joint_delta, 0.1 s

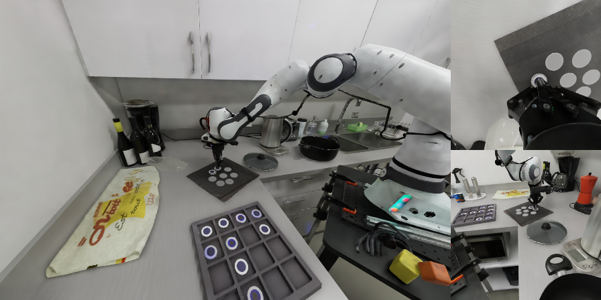R joints -4 65 15 -72 -19 134 -43, 727 86 23, -1 -1 -100, -86 51 0, 1. Camera 299 654 498, 49 -74 -46, -83 -56 2

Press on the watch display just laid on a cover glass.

R499512503509502507497499
